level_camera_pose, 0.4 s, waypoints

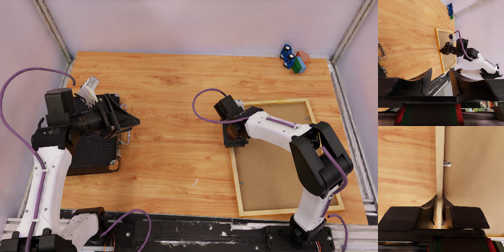R 135 922 476, -1 92 38, 100 -1 6, 14. L -175 697 430, 70 43 57, 60 -78 -15, 51. Camera 950, -1 86 52, 100 2 0
R534731369499592538600499506014 L456674358570543557560422485051

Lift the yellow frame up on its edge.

R532716369483591538599516505000 L456671359573539556555418486051
